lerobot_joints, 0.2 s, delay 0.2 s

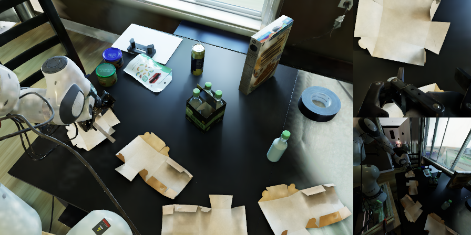R joints 71 38 -39 -128 36 160 122, 516 227 98, 19 -11 -98, 88 -42 22, 87. Camera 0 -175 955, 56 14 -81, 24 -97 0
{"j1.pos": 71.0, "j2.pos": 37.9, "j3.pos": -39.4, "j4.pos": -127.7, "j5.pos": 35.8, "j6.pos": 160.2, "j7.pos": 122.0, "grip.pos": 100}

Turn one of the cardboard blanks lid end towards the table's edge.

{"j1.pos": 70.9, "j2.pos": 38.2, "j3.pos": -39.5, "j4.pos": -127.2, "j5.pos": 37.1, "j6.pos": 160.1, "j7.pos": 122.2, "grip.pos": 100}
